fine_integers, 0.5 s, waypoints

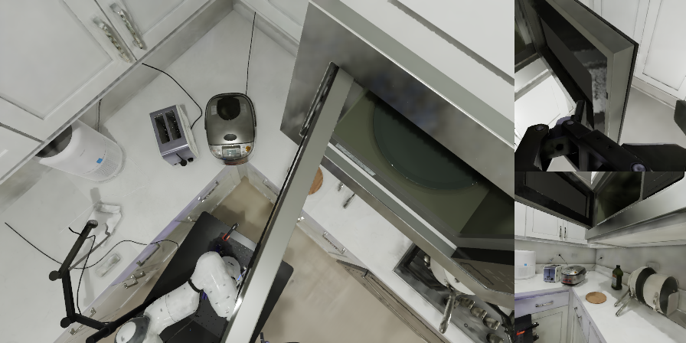R 25 -126 621, 68 56 47, -63 77 1, 85. Camera 250 -32 1289, 20 12 -97, 51 -86 0
2515,-12551,62097,-3649,10377,6213,8529

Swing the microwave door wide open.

1869,-12913,61521,-3717,10511,6144,8492
